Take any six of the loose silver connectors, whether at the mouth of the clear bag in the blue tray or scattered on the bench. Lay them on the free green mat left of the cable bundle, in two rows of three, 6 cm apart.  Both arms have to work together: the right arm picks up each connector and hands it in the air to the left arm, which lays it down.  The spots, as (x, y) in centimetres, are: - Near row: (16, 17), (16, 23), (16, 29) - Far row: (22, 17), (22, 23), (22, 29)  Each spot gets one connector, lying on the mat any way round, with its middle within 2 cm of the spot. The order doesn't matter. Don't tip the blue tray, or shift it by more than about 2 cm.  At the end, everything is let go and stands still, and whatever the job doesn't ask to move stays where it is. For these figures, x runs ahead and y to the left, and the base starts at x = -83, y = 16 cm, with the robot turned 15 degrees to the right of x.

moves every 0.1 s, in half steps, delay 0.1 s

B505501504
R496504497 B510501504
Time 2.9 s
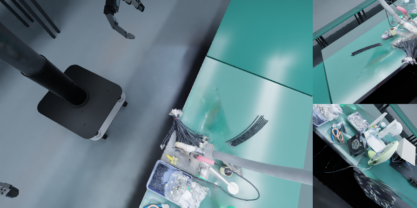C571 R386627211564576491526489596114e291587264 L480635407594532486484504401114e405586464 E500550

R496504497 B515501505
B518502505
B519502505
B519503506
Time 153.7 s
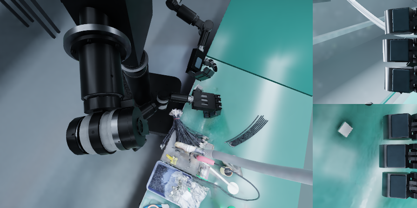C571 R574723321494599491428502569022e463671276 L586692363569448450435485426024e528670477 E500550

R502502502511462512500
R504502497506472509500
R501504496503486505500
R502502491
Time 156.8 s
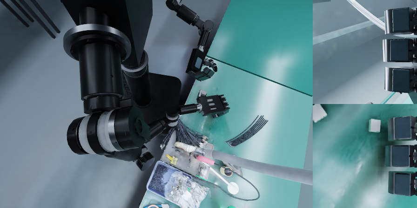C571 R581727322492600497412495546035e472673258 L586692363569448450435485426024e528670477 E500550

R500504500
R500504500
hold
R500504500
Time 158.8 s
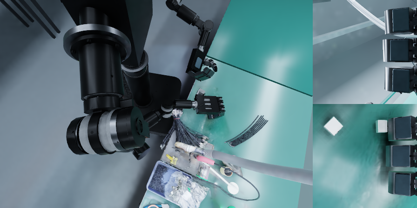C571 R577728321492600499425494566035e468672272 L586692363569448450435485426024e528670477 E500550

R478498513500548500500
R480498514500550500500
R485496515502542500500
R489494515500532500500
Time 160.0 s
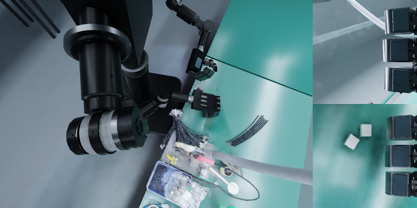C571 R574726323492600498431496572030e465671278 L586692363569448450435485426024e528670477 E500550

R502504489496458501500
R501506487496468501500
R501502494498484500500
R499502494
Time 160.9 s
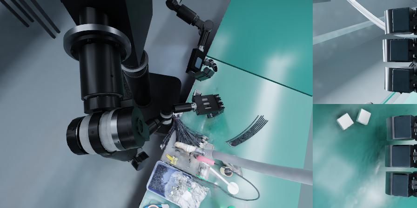C571 R574726322493600493411497546030e469672254 L586692363569448450435485426024e528670477 E500550

R498502500500466500500
R498502502500454500500
R501506494496460501500
R502508491496470499500
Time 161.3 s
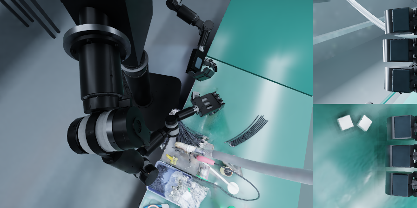C571 R573727323494600493403495522030e476670241 L586692362569448449435485426024e528670477 E500550

R503510495498484498500
R505512495
R502508498e489504508
R500506500e484506510
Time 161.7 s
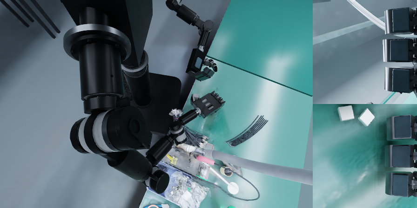C571 R573728323495600492401496512030e485666234 L586692363569448450435485426024e528670477 E500550

R500506498
hold
hold
hold
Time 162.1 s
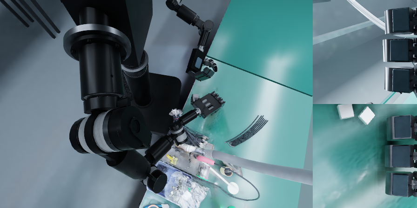C571 R573729323495600492401496512030e483667234 L586692363569448450435485426024e528670477 E500550

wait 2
R500500498
R499500494
R499504496500500500490
R500508498500500500490
R498508500e491504508
R500506498e489506508
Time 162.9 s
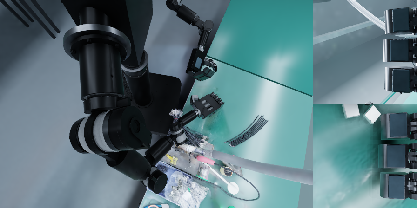C571 R573730322495600492401496511019e483667234 L586692363569448450435485426024e528670477 E500550

R502504498
hold
R500500500
R500500500500500500500
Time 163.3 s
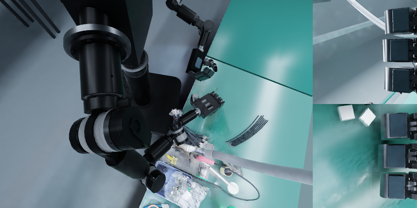C571 R573729323496600492401497511019e482667235 L586692363569448450435485426024e528670477 E500550

R503490505
hold
hold
hold
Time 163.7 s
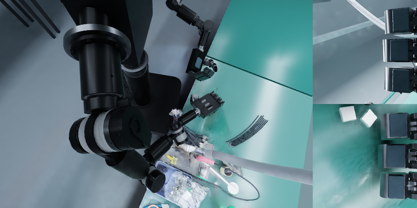C571 R573730323496600492401496511019e482667235 L586692363569448450435485426024e528670477 E500550

R502500498
R501500496
R501500496498502500500
R503500495
hold
R500502498
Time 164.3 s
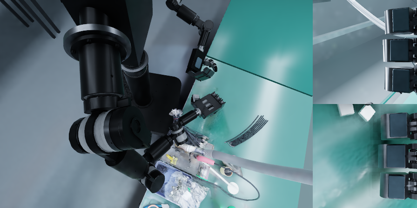C571 R574729322496600491401497512019e482667236 L586692363569448450435485426024e528670477 E500550

R500502500
R500504500
hold
R500502500
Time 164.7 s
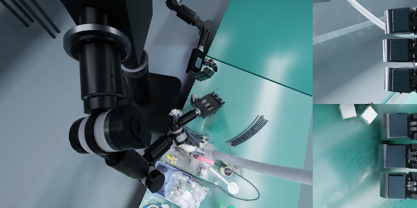C571 R573730323496600492401497512019e482667236 L586692363569448450435485426024e528670477 E500550

hold
R500504500
hold
R500502500
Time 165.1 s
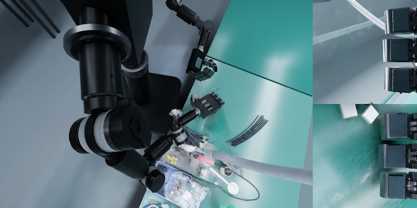C571 R573730323496600492401497512019e482667236 L586692363569448450435485426024e528670477 E500550

R500502500
R500504500e491504508
Re491504508
R500504498
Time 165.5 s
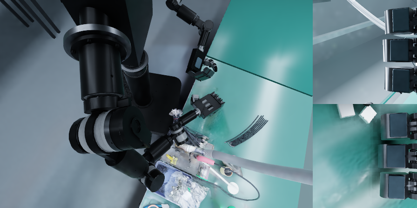C571 R574730323496600492401497512019e481668237 L586692363569448450435485426024e528670477 E500550

hold
hold
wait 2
R500498500498500502500
R498494500
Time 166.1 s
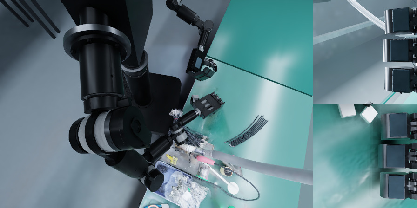C571 R574730323495600492401496512019e481668237 L586692363569448450435485426024e528670477 E500550

R496496499
R496500499
hold
R500500498
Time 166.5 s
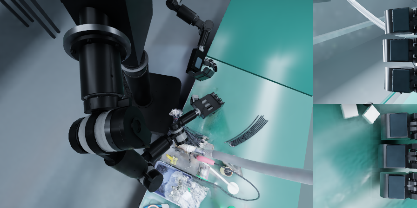C571 R573730323495600492401496512019e480668237 L586692363569448450435485426024e528670477 E500550

R500502498
R500504500
R500504500
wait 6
R500502500500498500494
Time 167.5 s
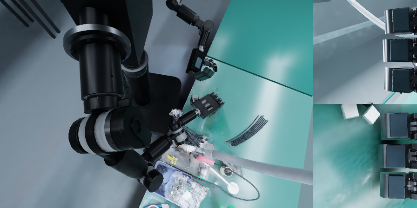C571 R573731323495600492401496512019e480668237 L586692363569448450435485426024e528670477 E500550

R500504500500498500494
hold
hold
hold
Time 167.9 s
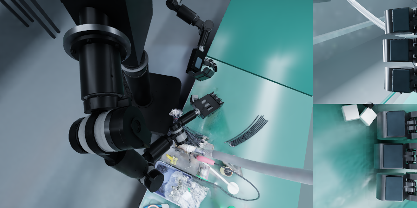C571 R572731323495600493401495512012e481668236 L586692363569448450435485426024e528670477 E500550

hold
R500496500
R500490500
R500482500
R498480500
R492488489500532500500
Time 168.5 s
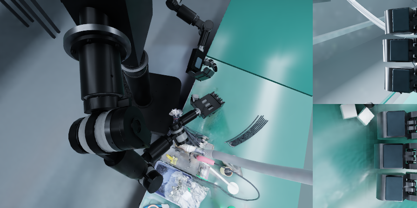C571 R573729322495599491401496512012e477668239 L586692363569448450435485426024e528670477 E500550

R484496481500564500500
R469504486507574505500
R467506490507572503500
R481506498504540501500
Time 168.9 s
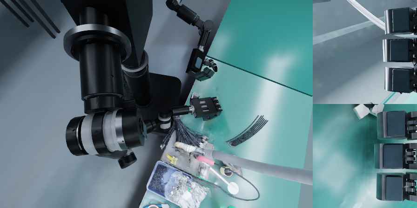C571 R570728317492599493416497554012e456671264 L586692362569448449435485426024e528670477 E500550

R493504508504508499500
R503506503
R502506502
R502506502
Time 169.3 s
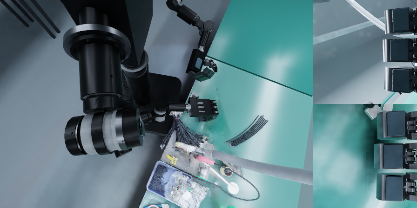C571 R568729316491599495422496563012e452670274 L586692362569448449434485426024e528670476 E500550

R503506503
R503504503
R502502502
hold
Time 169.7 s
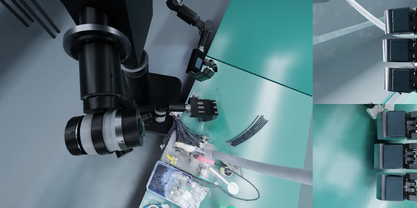C571 R569730316491600496422496563011e453670273 L586692362569448449434485426024e528670477 E500550

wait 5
R500498502
R498496502
R500488500500500500507
R500482500500500500507
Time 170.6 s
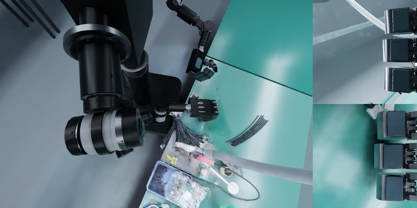C571 R569730317491600495422496563014e453670273 L586692362569448449434485426024e528670477 E500550

R503480505500490500510
R506482511500482500511
R514488517500466500500
R520492524500452500500
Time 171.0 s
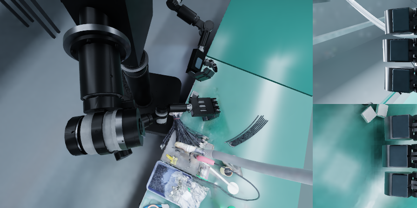C571 R569727319491599494416496554027e454671268 L586692362569448449434485426024e528670477 E500550

R517494513498460500500
R513496505498472500500
R509498504500486498500
R503500497
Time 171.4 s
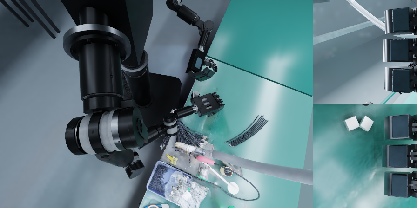C571 R572725322493599493405495530027e464672252 L586692362569448449434485426024e528670477 E500550

hold
hold
hold
R500502500500492500500
R500504500498482500500
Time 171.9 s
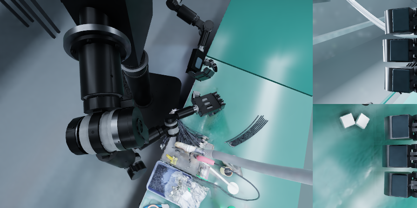C571 R572725323494600493404496528027e467671249 L586692362569448449434485426024e528670477 E500550

R505506493498478500500
R505506493498478500500
R504506491498480498500
R505506493498490498500
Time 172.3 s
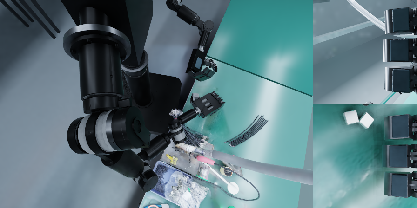C571 R572727323494599492401495513027e477669238 L586692362569448449434485426024e528670477 E500550

R505506495
R502504500
R500504500
R500502500
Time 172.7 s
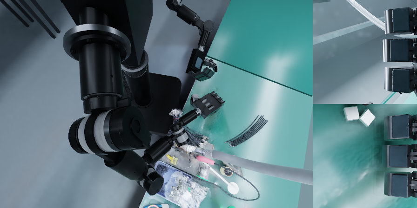C571 R572728322495599491401496510027e481667235 L586692362569448449434485426024e528670477 E500550

R500504500
R502504500
R502502498
R502500500
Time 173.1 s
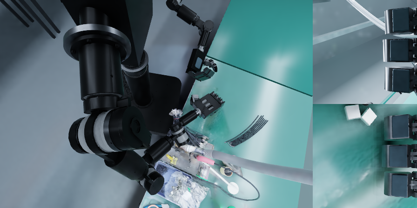C571 R572729322495599491401496510027e481667235 L586692362569448449434485426024e528670477 E500550

R502502500
R502502498
R502500500500498500493
R500500500500498500493
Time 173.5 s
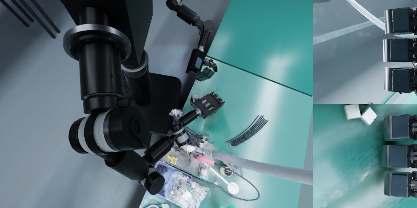C571 R573729322495599491401495509022e482667234 L586692362569448449434485426024e528670477 E500550

R500502500
R500502500
R502504500
R500506500
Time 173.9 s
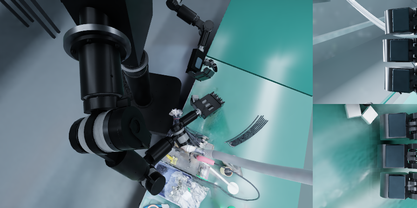C571 R573730322495599491400496509019e482667234 L586692362569448449434485426024e528670477 E500550

Re491504506
Re491504506
hold
hold
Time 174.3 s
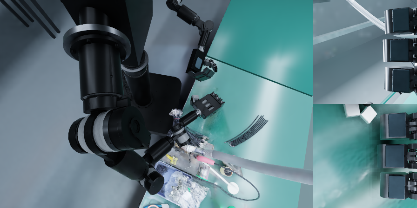C571 R573730322495599491400496509019e481667235 L586692362569448449434485426024e528670477 E500550

hold
hold
hold
R502502498
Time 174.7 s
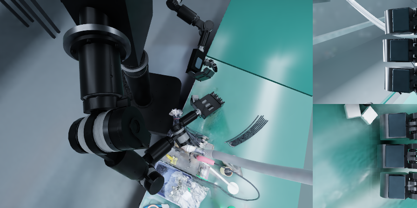C571 R573730322495599491400496509019e481667235 L586692362569448449434485426024e528670477 E500550

R501502496502500498500
R499500494
R500500500
R500500500
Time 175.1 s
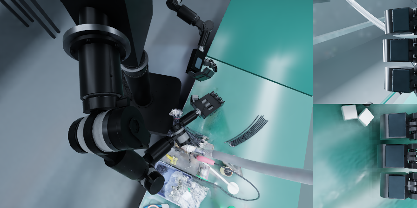C571 R573729323497600492400497508019e482667235 L586692362569448449434485426024e528670477 E500550

R500498498
R498498500
R500498502
hold
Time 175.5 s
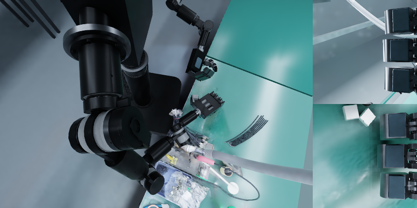C571 R573729323496600492400497508019e481667235 L586692363569448449435485426024e528670477 E500550

hold
hold
R498496500500510500500
R498492500500522500500
R495498503502518502500
